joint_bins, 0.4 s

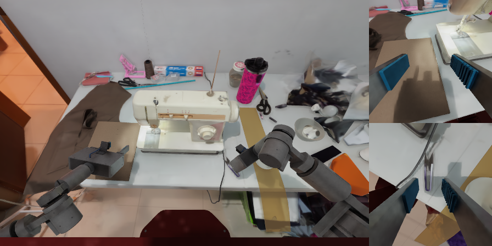R joints 128 -83 39 90 30 -99 -159, 345 -218 71, 15 10 -98, 54 -84 0, 39. L joints -73 -66 140 -125 36 59 -52, 396 270 117, 77 -17 -62, -21 -98 1, 69. Torso joints 209. Base. Camera 59 1 738, 59 0 -81, 0 -100 0

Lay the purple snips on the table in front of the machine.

128 128 128 127 128 128 128 129 128 128 128 129 129 127 128 243 126 128 128 128
